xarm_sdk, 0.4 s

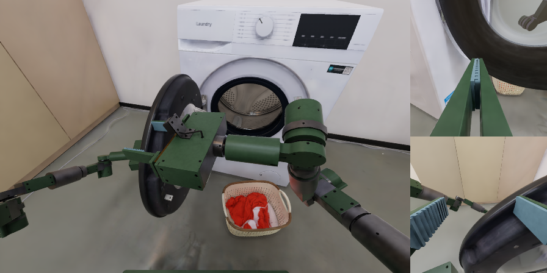R 393 121 665, 32 93 -17, 95 -32 -2, 86. L 690 190 314, 12 -99 0, -99 -12 0, 0. Base. Camera 139 -2 893, 75 1 -66, 0 -100 0
right.set_servo_cartesian([392.5, 120.9, 664.6, -174.9, -80.1, 66.2])
right.set_gripper_position(850)
left.set_servo_cartesian([689.9, 189.5, 313.5, -51.9, -89.7, 148.9])
left.set_gripper_position(0)
base.move(0.0, 0.0, 0.0)

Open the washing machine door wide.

right.set_servo_cartesian([412.0, 185.3, 664.2, -175.0, -80.0, 66.4])
left.set_servo_cartesian([689.9, 189.4, 313.6, -45.6, -89.7, 142.6])
left.set_gripper_position(5)
